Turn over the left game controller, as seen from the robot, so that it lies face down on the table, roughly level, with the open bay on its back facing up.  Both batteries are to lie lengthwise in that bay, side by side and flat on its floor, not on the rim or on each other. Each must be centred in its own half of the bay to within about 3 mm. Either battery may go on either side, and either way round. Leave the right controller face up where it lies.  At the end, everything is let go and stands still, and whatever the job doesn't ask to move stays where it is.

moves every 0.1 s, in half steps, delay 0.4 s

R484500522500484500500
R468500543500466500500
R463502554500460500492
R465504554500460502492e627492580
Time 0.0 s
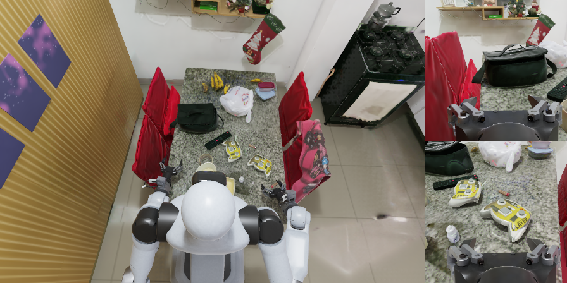C560 R586807362480559578597502524090e580761218 L452802399516526595599502483090e429781237

R463504554500460502490e625482588
R467508550498460500494
R465506552498462500492
R467504554500462500494
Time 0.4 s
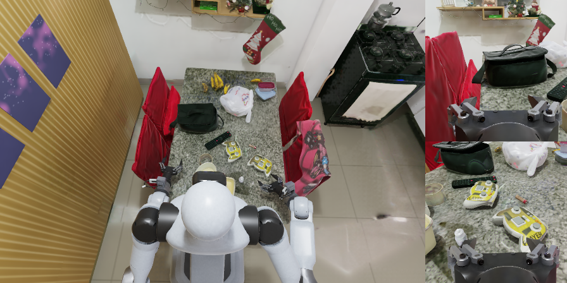C560 R579807370462559572589502545086e596763228 L452802399516526595599502483090e429781237

R465504554500460500492e583470622
R467504554500460500494e573464629
R471506549497464494492
R473506549497466492495
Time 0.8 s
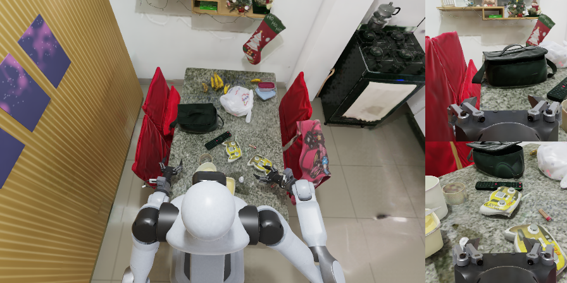C560 R571807381443558558572503569076e618760249 L452802399516526595599502483090e429781237

R473502547499468486494
R474500547498472480500
R472496543497474474494
R472494541499476472500
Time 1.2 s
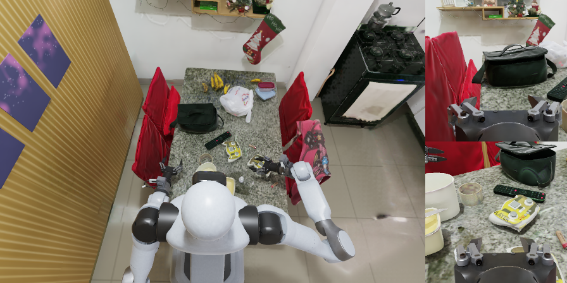C560 R563807391430560539551502586068e631755273 L452802399516526595599502483090e429781237

R470492539499476470495
R472492537499476468500e488480606
R470490539499476468495e486468606
R474494537499476468500
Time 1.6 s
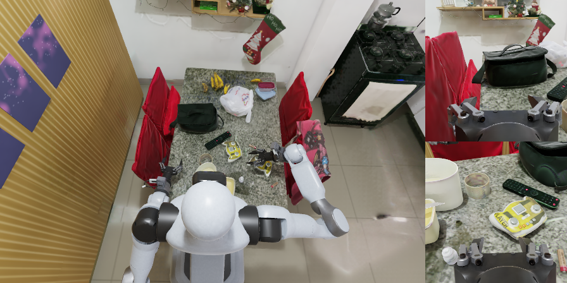C560 R558808399434571524532498595062e632756295 L452802399516526595599502483090e429781237

R472494537499476468494
R474494537499478468500
R472494537499478468494e468438602
R473496535499476468500e470408601
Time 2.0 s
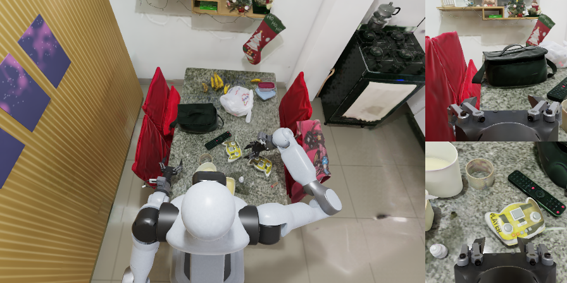C560 R553807406449585513514493599057e628753316 L452802399516526595599502483090e429781237

R479496536499476466495
R479496536499478466500
R488498523500488478500
R494506519498490482500
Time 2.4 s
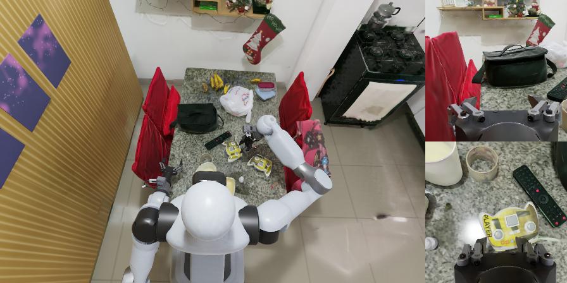C560 R547806413469595505496493600051e621745336 L452802399516526595599502483090e429781237

R494516517498490482500e464454542
R487512515499488486500e466456538
R499512510499494490500
R501514508499498492500
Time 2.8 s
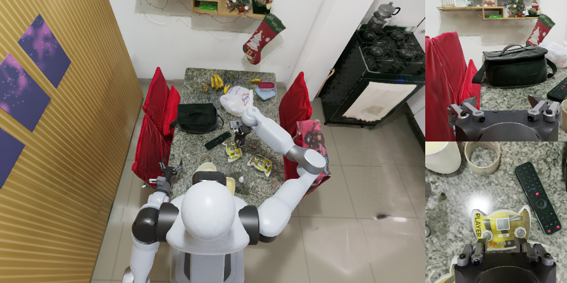C560 R543805419487599502482496598048e613730351 L452802399516526595599502483090e429781237

R496516504499496494500
R496512504e487468511
R498512504500498496500e487460511
R505510508501498494500
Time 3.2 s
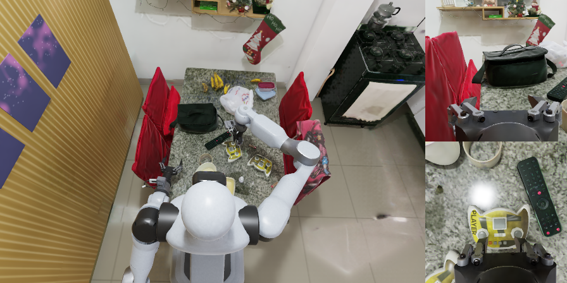C560 R542808421495600500476498597048e607724357 L452802399516526595599502483090e429781237

R500512504500498496500
R500508502e489474509
R500506500e491472507
R504500502
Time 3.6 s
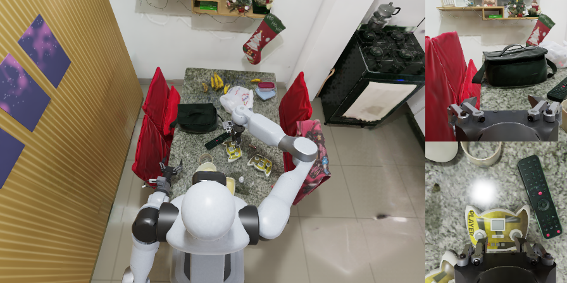C560 R541810422498600500474499597048e604719360 L452802399516526595599502483090e429781237

hold
hold
hold
hold
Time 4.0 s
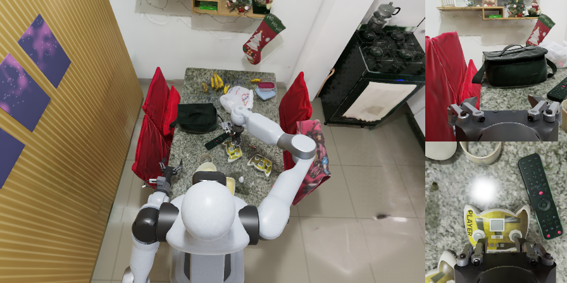C560 R541811422499600500474500596048e603716361 L452802399516526595599502483090e429781237

hold
R496502498
R494506497
R491508493
R491510491e490470505
R491510489e487464507
R499506494
R495508492
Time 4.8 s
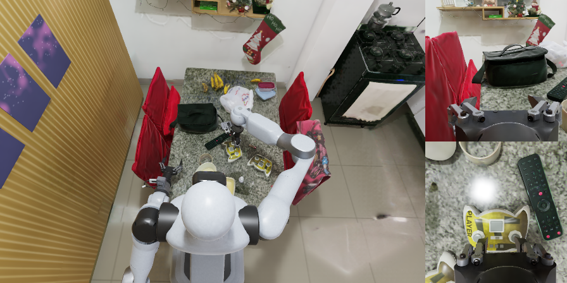C560 R540812422499600500474499597048e602715361 L452802399516526595599502483090e429781237

R491508491
R491510489e488480505
R491510491e487474507
R495506494
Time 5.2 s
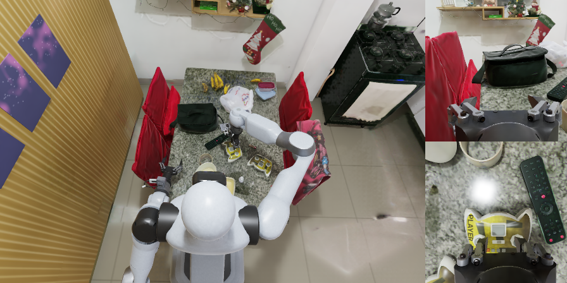C560 R539813421499600500474499597048e601711362 L452802399516526595599502483090e429781237

R493506493
R495510492
R497514494
R500514496e488486505
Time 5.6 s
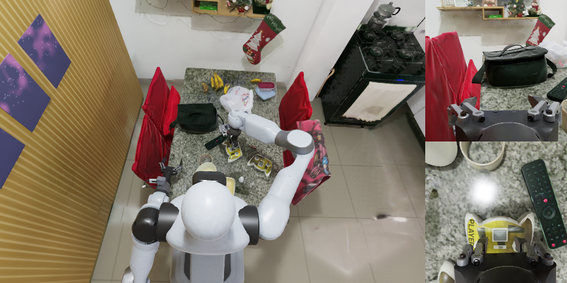C560 R537815420499600500474499597048e599709363 L452802399516526595599502483090e429781237

R500512498e486482505
R504508502
R502508500
R500510498
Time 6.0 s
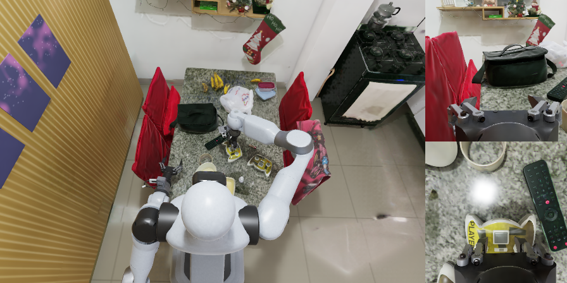C560 R536817419499600500474500597048e599709363 L452802399516526595599502483090e429781237

R500510498
R500510498e492492503
R500510500e490490505
R504508500
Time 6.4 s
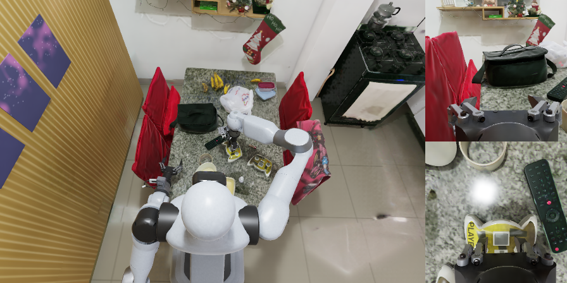C560 R536818419499600500474499596048e597707364 L452802399516526595599502483090e429781237

R500500500
hold
hold
hold
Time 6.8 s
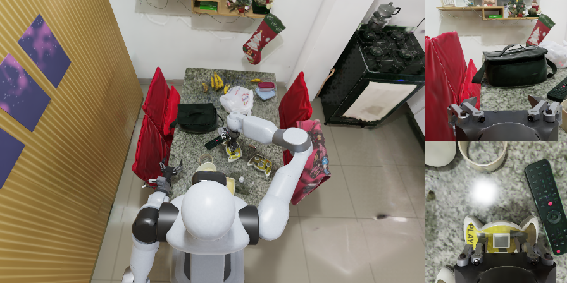C560 R536820419499600500474500596048e596706364 L452802399516526595599502483090e429781237

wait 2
R502500500500500500460
R500500500500500500460
R500500500500500500464
R500500500500500500477
R500500500500500500477
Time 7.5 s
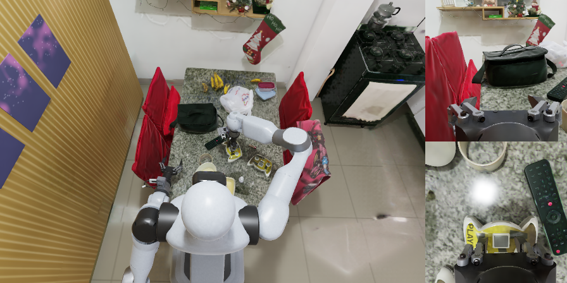C560 R536820419499600500474500596042e596706365 L452802399516526595599502483090e429781237

R500500500500500500477
hold
hold
hold
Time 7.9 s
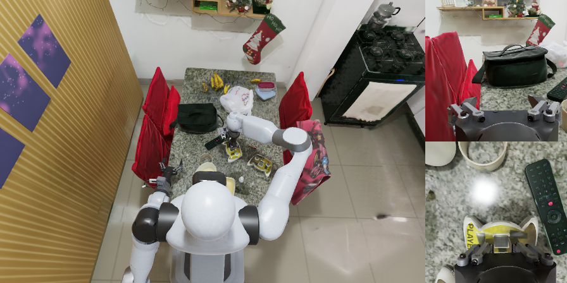C560 R536820419499600500474500596025e597705364 L452802399516526595599502483090e428780237

hold
R509468487 L516470496504510500500
R515436472500500502490 L531440491508518499500
R517414468507496507490 L535422490510520499492e438478504
R515412466511490511490 L535424490508520499492e439480508
R509418467520484516490 L535424490510522499490
R501422472524480522490 L537422488510522499494
R493436471524478524490 L535426488510522499492
R490446477526478523490 L537426490510522499494
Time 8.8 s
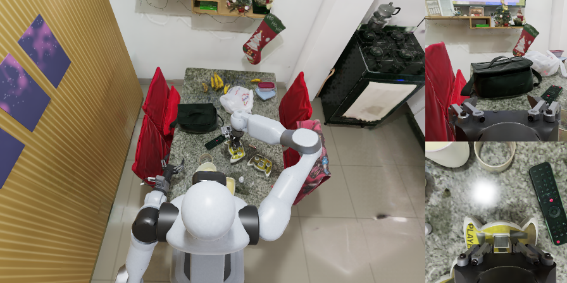C560 R540808414497600502472497596025e604700358 L458791398527521594596501472086e422778238

R488454477526478522490 L533434493510522499493
R488456479524478522490 L533438493510522499495
R488454479524478524490 L531444493510522501493
R490452481526480523490 L531448491512524499495
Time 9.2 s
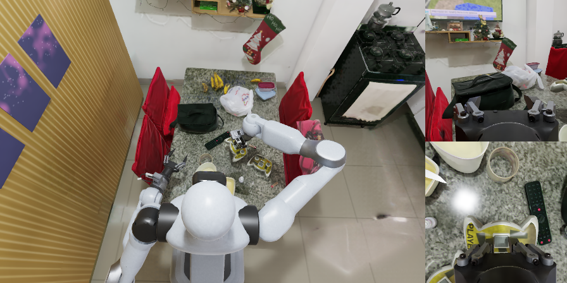C560 R541794409481597517462477590025e620696342 L466777395542515589590502457076e413776240

R490452479526480523490 L531454491512524499493
R488452479526478523490 L527464493510522499495
R490454481526480523490 L526470495510524499493
R490456481526480523490 L524476496510524499495
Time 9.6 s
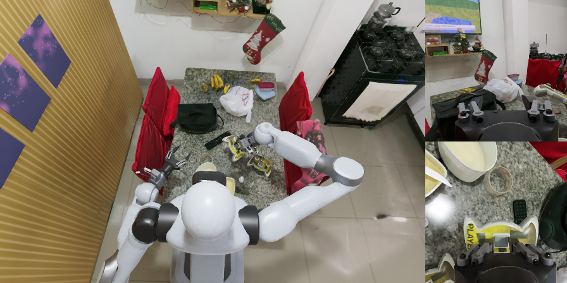C560 R539786405462588529455455577025e632700325 L474765393557509582582505443068e407776245

R492456479524480524490 L522482496510522499493
R492454481524480524490 L526484495510524499495
R494456482524482522490 L528486495510526499493
R494458480524482522490 L526486495510524499495
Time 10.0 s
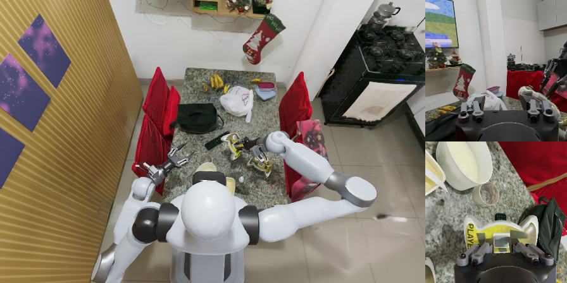C560 R537777402444574538453434559025e639706309 L481758391571502571570508429060e401776253

R492458479524480522490 L526488495510524499493
R494460480524480524490 L527486493510526497495
R498458484524482524490 L528486495510526497492
R500460482524482524490 L528486495510526499494
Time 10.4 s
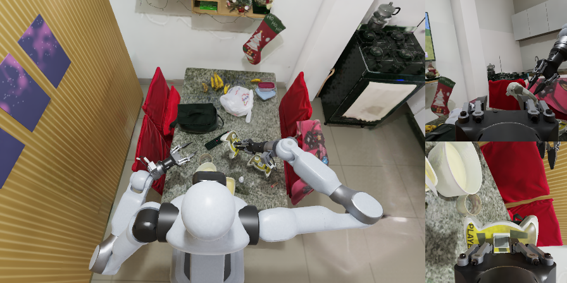C560 R535767398427556540458418539025e641711296 L486754389582497557557513419053e396777262

R498460482524480522490 L526486495510524499493
R498462484522482522490 L526486495510524499495
R498460484522482522490 L527486493510524497493
R496460482522480522490 L528486495510526497495
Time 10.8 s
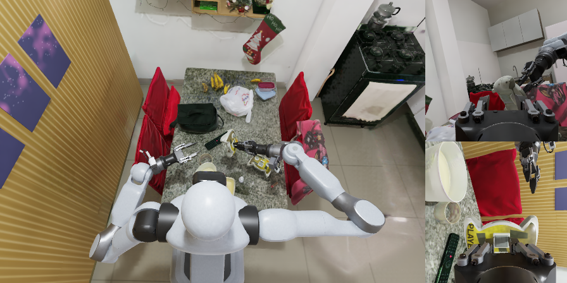C560 R533758393414535536469406517025e642714290 L492750387591492540541519411045e393778273

R496460482524480524490 L530486495510524499493
R496460482524480524490 L532484497510522499495
R499480492513488513490 L522490498506514497500
R498480496511492511490 L518492500504510498495
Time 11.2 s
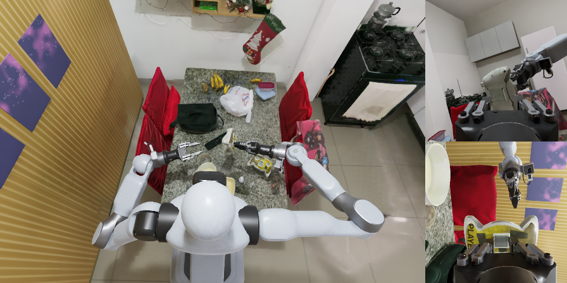C560 R532750389405515527484401496025e642714290 L498747385597488523525525407037e392780286

R497472490516488515490e498510520 L522492496504512500500
R497474488513488513490e498510524 L522490496504512500500
R500484498507494507490 L512494499502508500500
R498484498507496507490 L510496499502506498500
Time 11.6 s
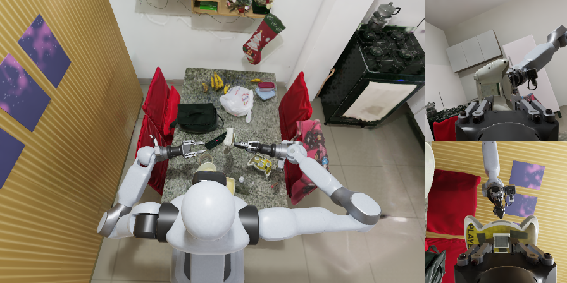C560 R531743386401499517498402481025e642713296 L503745384599487509513530406031e394781297

R497484494509494507490 L512496499502506498500
R499486494509494507490 L512496497502506500500
R500486496507494507490 L510496499502506500500
R498486496507494507490 L510496499502506500500
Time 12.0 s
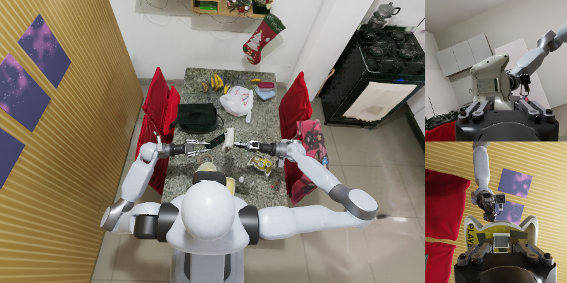C560 R531739384401491510506404473025e641714299 L506743383599486502507533406027e396782302

R498486496507494505490 L512496499502506500500
R500486496507496505490 L510496497502506500500
R500488498505498506490 L506500499
R500494500
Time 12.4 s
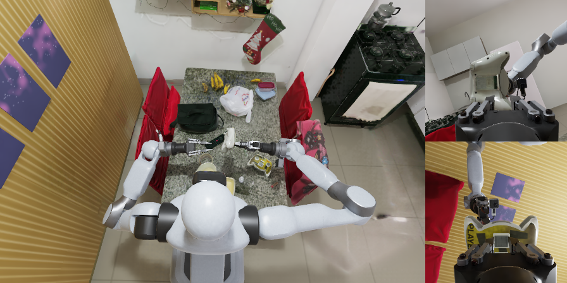C560 R530737383401485505512406469025e641715302 L508743383599486498503534406027e397782305

R500496500
R500496500
R500496500
R500496500
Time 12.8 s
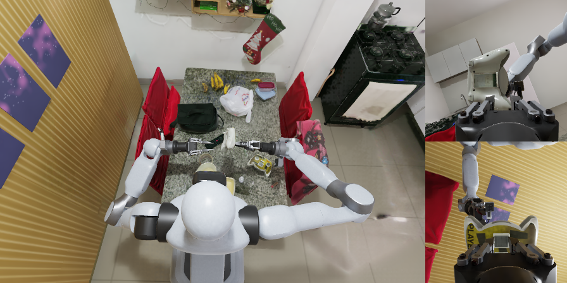C560 R530735382402482502516407466025e640715304 L510742383599486495500535406027e399783308

R500496500
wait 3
L522480498
L544462498
L554456493
L550464493
L536478494
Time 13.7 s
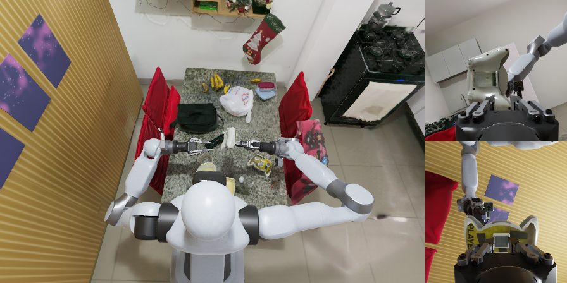C560 R530735382402482502517407466025e640715304 L511742383599486495500535406027e399783309

L522488496
L516494498
L516494498
L514494499
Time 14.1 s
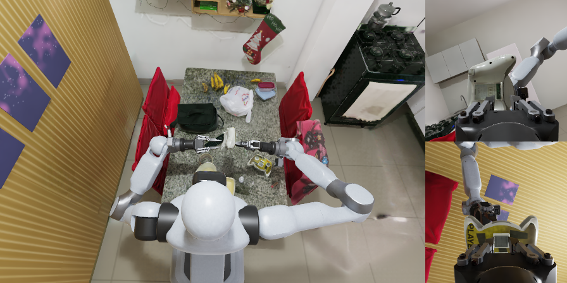C560 R530735382402482502517407466025e640715304 L520735382599486495500535406027e403784314

L512496499
L506498497500500500473
L502498498500500500473
L502498500500500500483
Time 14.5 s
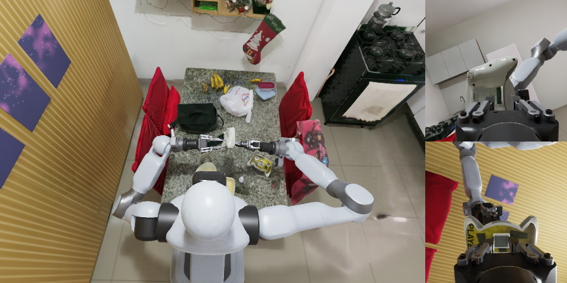C560 R530735382402482502517407466025e640715304 L523734382599486495500535406027e405784316

hold
hold
hold
hold
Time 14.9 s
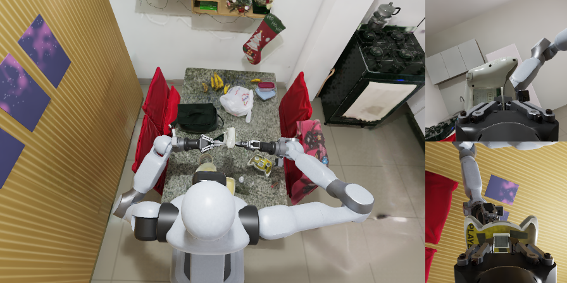C560 R530735382402482502517407466025e640715304 L524734382599486494500535406003e405785317

hold
hold
hold
R498500500500500498520
R498500500500500498520
R500500498502500500517
R500500498500498500506
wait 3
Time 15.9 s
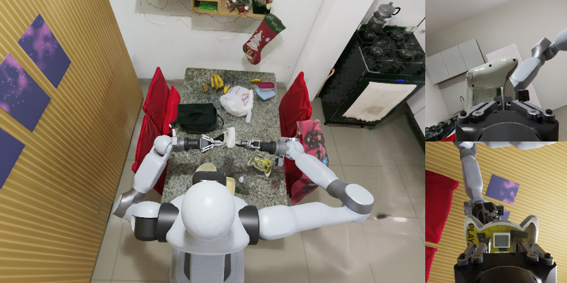C560 R530735383402482502516407466039e640715304 L524734382599486495500535406003e406785317

hold
R526510501500502500500 L490506501500500502498
R557518502 L482510504501502506498
R569522509496504498500 L479512506
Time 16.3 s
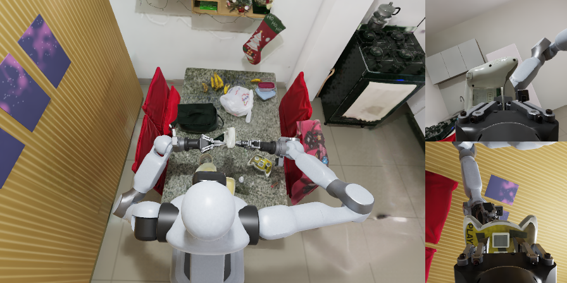C560 R531734382402482502516407466042e641715304 L524734382599486495500535406003e405785317

R564532522492510497500 L490526517505502512498
R563538528488514497500 L498546522508504521498
R553536523488512497500 L502542522506502520498
R543540530485516495496 L504542520506502520498
R542546540481520496500 L506550520506506523498
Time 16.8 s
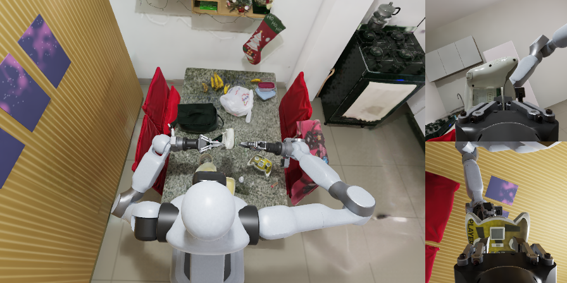C560 R539737383402482502516407466043e641715301 L522736382599490493497536407003e404783318

R544550540481520496500 L506548523506506523498
R542552540481520496500 L507550525508504523498
R544552542480520496500 L508556523509504525498
R540548536481518496500 L508548521506504521498
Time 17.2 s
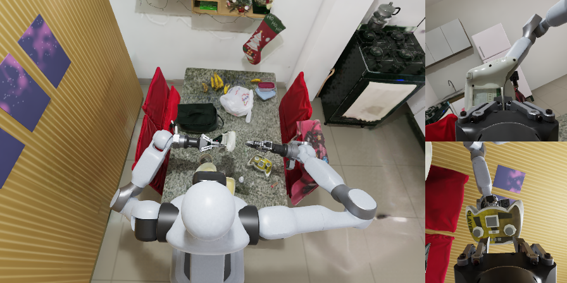C560 R548744388402485514511404474041e641715299 L524746385599505490488539409003e403780324

R540548538481520496494 L508546519506506521498e494466541
R542552540481520496494 L508550521506506523498e492460543
R544552538481520496495 L504550524508504523498
R542554540479522494495 L506554523509504525498
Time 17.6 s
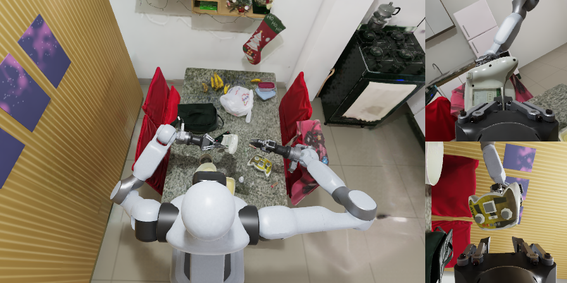C560 R555753397404491528505401485040e641716297 L525757389596523487478542412003e403775332

R542554540477522494500 L511560525509506527498
R535542529483518496500 L510546521506506521498e506464542
R531538525481518494500 L508548521506506523498e504458544
R529542527473522491500 L507560527509506529498
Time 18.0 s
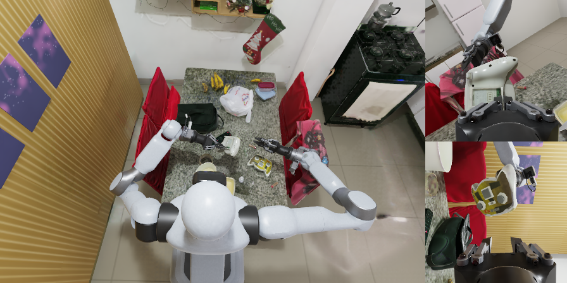C560 R562763405409498542501400498034e641716297 L527767393591540485468542415003e403769339

R518526516483514494500 L506542520506504520498
R507516507485512493500 L508542519506504520498
R507524511477518490500 L507558527509504527498e520458542
R503512506483512494500 L510542517506504521498e514456539
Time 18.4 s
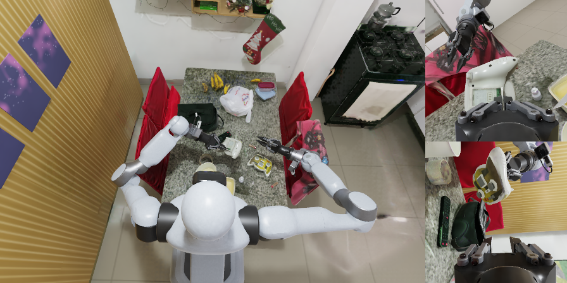C560 R569772412416510554497401514031e642716296 L529779397581556484456540419003e406763348

R501508506483512494500 L504546522508504523498
R507520511477518490500 L507560529509506529498
R503508508483512494500 L510546519506504521498
R501510508483512494500 L506546520506504521498e527462531
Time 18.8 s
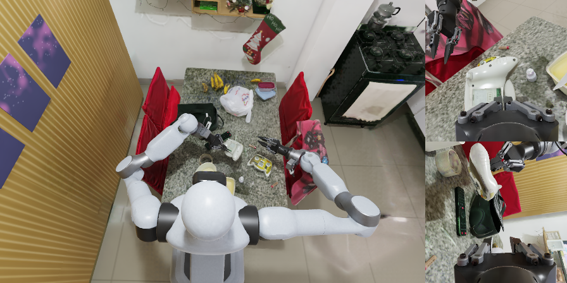C560 R570777414423523560493404528031e642715292 L531789400570569484447536423003e411757355

R509520513477520490500 L502562522509504527498e534454537
R501510508483512494500 L504546516508504521498
R501510508483512492500 L499548510506504521498
R507522513475518488500 L495562511509504525498
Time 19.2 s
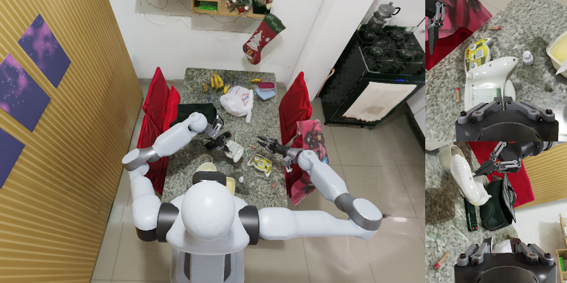C560 R571781416431536563491410542031e642715290 L533799404557581486439530427003e417752362

R497508508485510493500 L500544502506504518498e524474518
R499510508485512493500 L496540502501502508498e509480511
R507524511475520488500 L491544513503500506498
R499520514471520489500 L494536505
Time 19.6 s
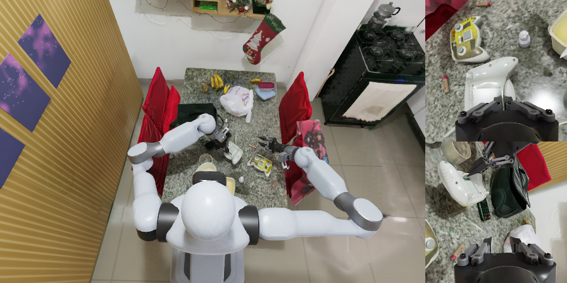C560 R572786418442551563491418557031e642714291 L533810407542590489431524431003e423746367

R500520516473518489500 L500514500
R504522516473520487500 L500500504
R508524517471522487500 L498500504e495480507
R506522520473520489500e483502570 L498500504e495478507
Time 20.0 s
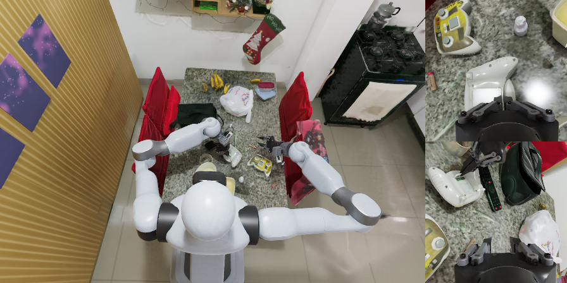C560 R573790420453565560493430571031e641713296 L533819407535593490428520433003e427744369

R508522521473520487500e479504572 L493498507
R508526517471522487500 L498498504
R508526519471522487500
R510526519471522487500
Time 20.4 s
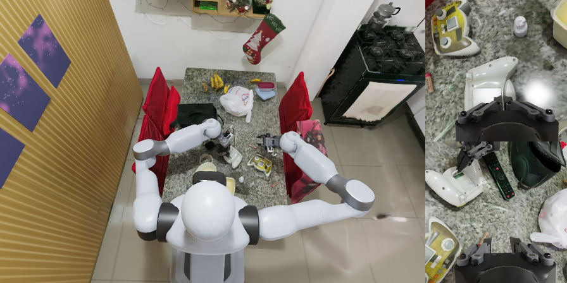C560 R573795422468581550499447585031e639711309 L534820406535593490428520433003e427743370

R512526519473522487500
R514528519473522487500 Le497480506
R514530519471524487500 Le497480506
R514538517473524487500 L496502502
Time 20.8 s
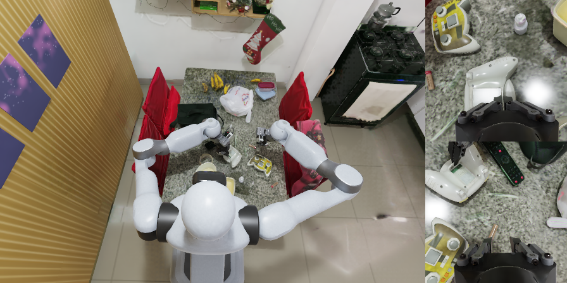C560 R574801424483592534508467594031e633711325 L533820407535593490429520433003e427742370

R514546515477520488500
R513536507485514491500
R513530505491510495500e471494529
R513528505493508495500
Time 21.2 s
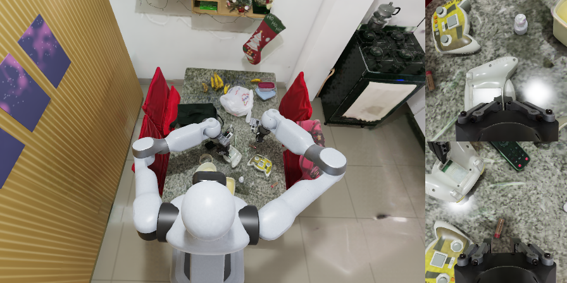C560 R574806427495599516520485597031e623709341 L533820407535593490428520433003e427740371

R510528503493506495500
R510522503494506497500 Le498486504
R510518503496506498500 Le498486504
R508518501496504498500
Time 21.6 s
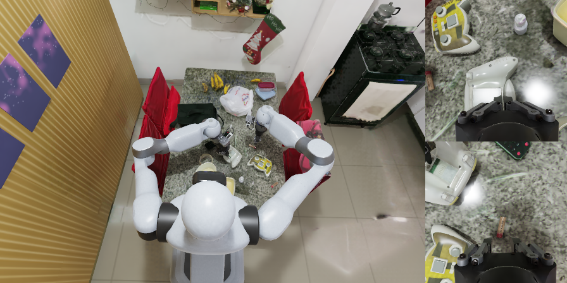C560 R575813428501600506528494596031e615708351 L533820407535593490429520433003e427740371

R508516501498504496500
R506514501e483488514
R510512503498502496500
R508512503496504498500
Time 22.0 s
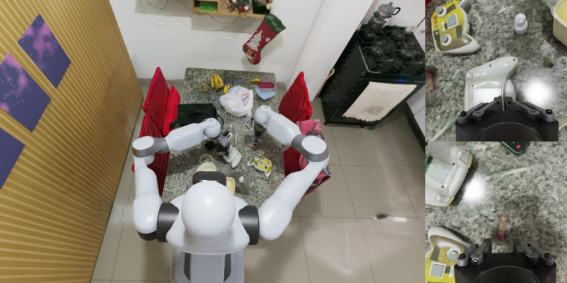C560 R575817428503600502531498595031e611708354 L533820407535593490429520433003e427738371

R506508503
R508504501
R506502501
R506502501
